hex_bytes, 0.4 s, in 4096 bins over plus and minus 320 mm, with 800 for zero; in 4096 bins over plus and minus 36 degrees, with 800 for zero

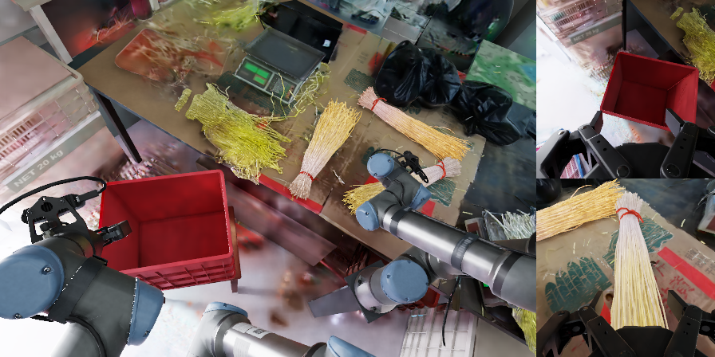R 595 954 516, 63 74 24, 35 1 -94, 88. L -305 644 180, -20 88 43, 90 -1 44, 88. Camera 1060, 8 88 46, 100 -9 0

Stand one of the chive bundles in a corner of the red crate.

80581B8898367F87A6000800800800800800800000
